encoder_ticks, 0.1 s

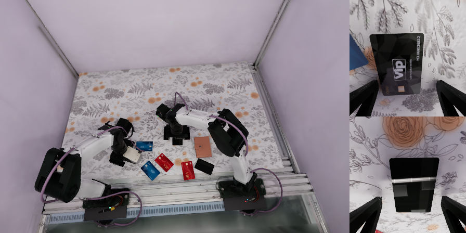R joints 47 118 84 -56 0 50, 262 -30 21, -1 0 -100, -7 -100 0, 80. L joints -22 84 41 -49 0 91, 186 229 15, -4 1 -100, -92 38 4, 80. Camera -119 -12 912, 50 -1 -87, -7 -100 -2
2580,3392,3003,1413,2043,2617,80,1796,3000,2510,1487,2045,3080,80

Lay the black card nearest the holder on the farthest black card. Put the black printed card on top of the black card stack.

2581,3396,2979,1431,2042,2623,80,1796,3012,2505,1525,2044,3069,80
